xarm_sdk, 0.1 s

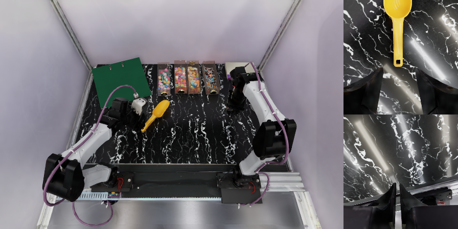R 287 -271 166, 14 -6 -99, -33 -94 1, 5. L 270 179 116, 54 -46 -71, -64 -77 2, 55. Camera -178 6 956, 50 1 -86, 1 -100 -1
right.set_servo_cartesian([286.6, -271.1, 165.8, 179.4, -8.8, -19.5])
right.set_gripper_position(49)
left.set_servo_cartesian([270.5, 179.3, 116.1, 178.8, -44.8, -38.8])
left.set_gripper_position(537)

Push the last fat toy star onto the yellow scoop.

right.set_servo_cartesian([286.7, -271.2, 165.6, 179.4, -8.9, -19.5])
right.set_gripper_position(53)
left.set_servo_cartesian([274.6, 178.3, 119.4, 179.4, -45.6, -39.1])
left.set_gripper_position(542)
